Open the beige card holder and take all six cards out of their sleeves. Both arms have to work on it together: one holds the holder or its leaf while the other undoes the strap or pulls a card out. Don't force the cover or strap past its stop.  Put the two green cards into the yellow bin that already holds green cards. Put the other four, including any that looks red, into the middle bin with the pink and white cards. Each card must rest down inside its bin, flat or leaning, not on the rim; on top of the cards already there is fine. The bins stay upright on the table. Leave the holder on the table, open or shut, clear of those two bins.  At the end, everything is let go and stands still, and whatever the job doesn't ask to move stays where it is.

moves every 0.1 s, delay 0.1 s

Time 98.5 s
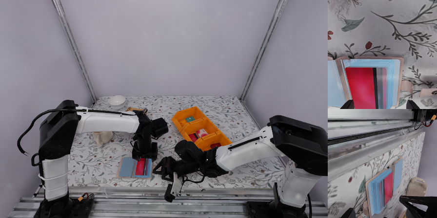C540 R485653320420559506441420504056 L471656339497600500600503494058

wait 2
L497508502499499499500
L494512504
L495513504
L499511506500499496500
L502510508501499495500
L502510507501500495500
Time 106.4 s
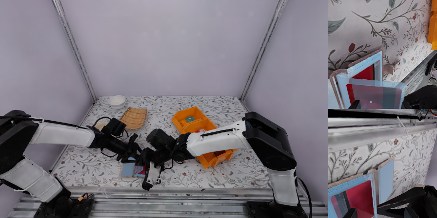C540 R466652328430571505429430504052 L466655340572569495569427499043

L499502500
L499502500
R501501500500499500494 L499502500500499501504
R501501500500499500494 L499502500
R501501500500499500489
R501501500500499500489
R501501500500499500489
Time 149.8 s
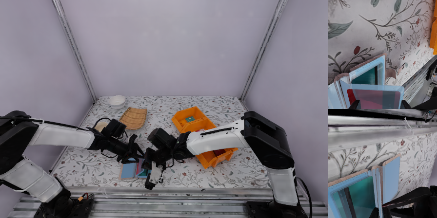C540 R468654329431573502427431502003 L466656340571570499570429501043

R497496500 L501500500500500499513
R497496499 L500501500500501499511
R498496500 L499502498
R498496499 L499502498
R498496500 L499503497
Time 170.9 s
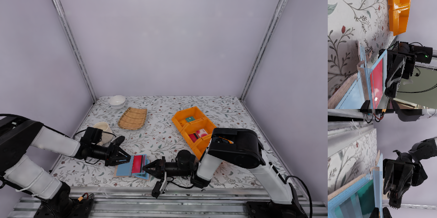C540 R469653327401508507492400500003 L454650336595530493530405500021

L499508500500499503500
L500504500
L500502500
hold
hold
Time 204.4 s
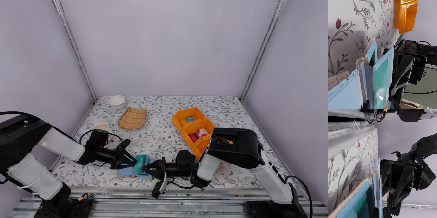C540 R469654327401510507491400501003 L461653333594533490533406499023

R499496498 L502507507500496503500
R498495498 L500507507500496503500
R498495497 L499507506500496503500
R498495497 L499507506500496503494
R498496497 L499507506500496503494
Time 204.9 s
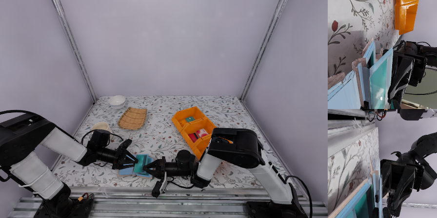C540 R469654327401510508490400502003 L462653334594533491534406500021

R498496497 L499506505500497503488
R499496497 L499504505501498502490
R499496497 L499503503501498501492
R499497498 L500501502501499501495
R499498498 L500501501500500500495
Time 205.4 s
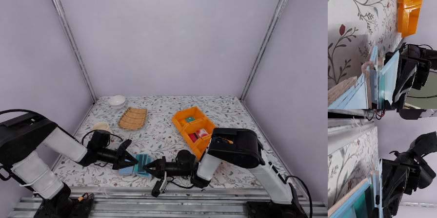C540 R469653328401509509491400501003 L462654335593535493535406500005

R499498498 L499501501500500501495
R499498498
R499498499
R499498499 L497502500499500501504
R499498499 L494502501
R499498499 L492501500
R499498499 L490501499
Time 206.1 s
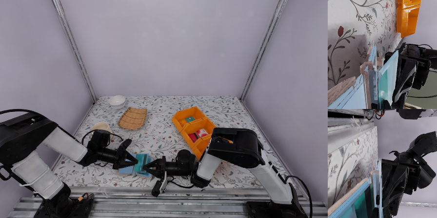C540 R469653328401509508491400501003 L462654335594534492534406498004

L490502499
L492502500
L494503500499499501514
L495503500499498501510
L496502500499498501507
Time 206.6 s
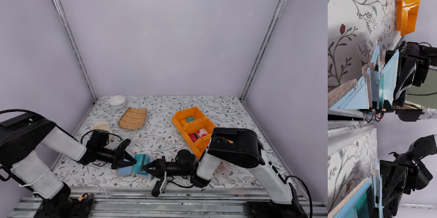C540 R469654327401510507490400502003 L460654335594534491534406499015

R501497502 L496502500
R501497502 L496502500
R501497502 L497501500
R500497501 L498501500
R500497501 L502502499
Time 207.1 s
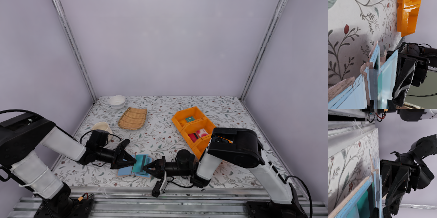C540 R469654327401510507490400502003 L459654335594534493534406499013

R500496501 L507503499
R500497501 L506503499
R500496501 L506502499
R500496500 L504502500499500501495
R500496500 L504502499499500500495
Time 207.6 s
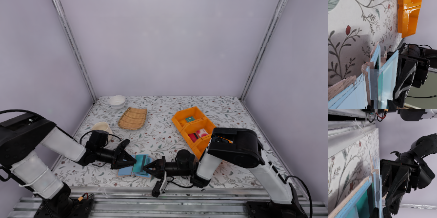C540 R469654327401510507490401502003 L460655335593535494535406500011

R500496500 L504501499499501500493
R500496500 L505499498499502499495
R500496500 L504499498500502499495
R500496500 L504500499
R500496500 L503499498
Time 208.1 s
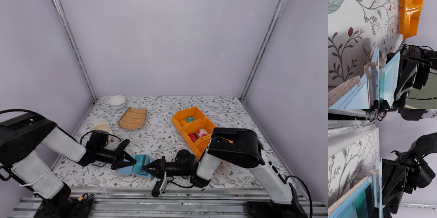C540 R469654327401510508490401502003 L460655335593536495536407500003

R500495499 L503499498
R500495499 L499499499499501500504
R500495500 L496499499
R500494500 L490498500
R500494500 L484498501
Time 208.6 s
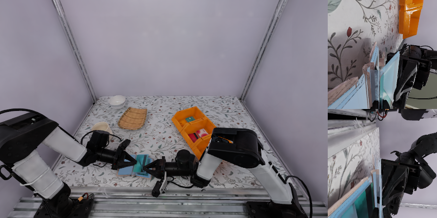C540 R469654327401511508490401502003 L460655335593536494536407499003

R500495500 L479496500
R500496500 L474496499
L472496499
L470496501
R502503500 L469496501498497502500
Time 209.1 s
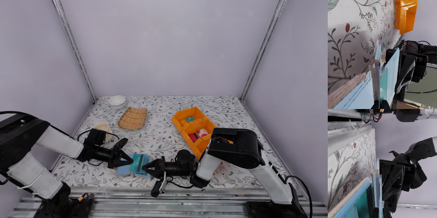C540 R468652327400507507493400500003 L455652335594533491533406497002

R502505500 L469495501498497502500
R502506500 L472492501499497502500
R502507500499500497500 L475488500
R502507500499500497500 L481482499
R502506500499500497500 L487476499
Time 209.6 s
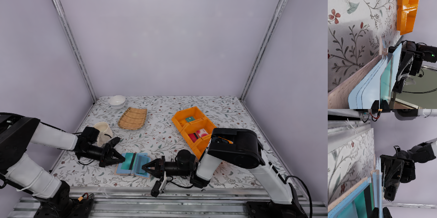C540 R468651327400505507495400499003 L446651336593536492536407504002

R502509500498500496500 L493476500505501499500
R502510500497500496500 L496480502506501498500
R502514500496500495500 L497485505506500497500
R502515500496500495500 L498488506507500496500
R501514501497500495500 L498487509508499496500
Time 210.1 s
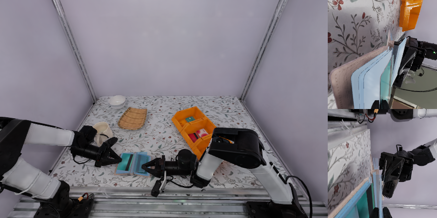C540 R468649326400504506496400498003 L445648333592538489539408507002

R501513501497500495500 L498487510509499496500
R501512500497500496500 L499487510509499496500
R501510500497500496500 L501488508507500496500
R500508499498500497500 L502491505505500496500
R500507499 L502494502502500496500
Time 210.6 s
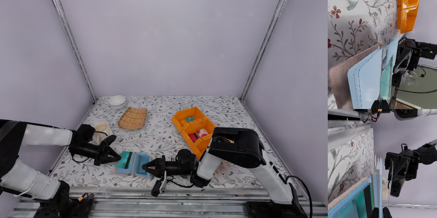C540 R469651327400507507493400499003 L444646336592538493538408501002

R500505499 L501496501501500497500
R500503499 L501497500
hold
hold
hold
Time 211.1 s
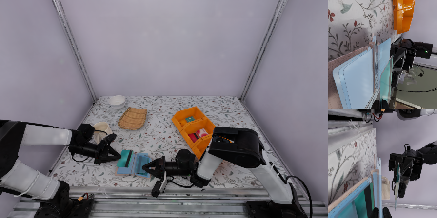C540 R469652327401508507492400500003 L444645336593536493536407499002

L500502499
L500502499
L500502498
L500502498
L500502498
R500503500500500496500 L501493504
R500505500499500491500 L503485510
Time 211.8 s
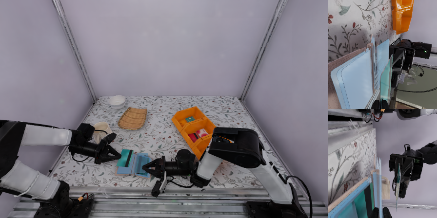C540 R469652327401508507492400500003 L444645336593535493535406499002

R499506500499500488500 L513478520500498503500
R499502500500500487500 L521474529502496505500
R498494501502500490500 L526476529504495507500
R497492502503500491500 L530484534505491509500
R497493502503500491500 L532490539506488511500
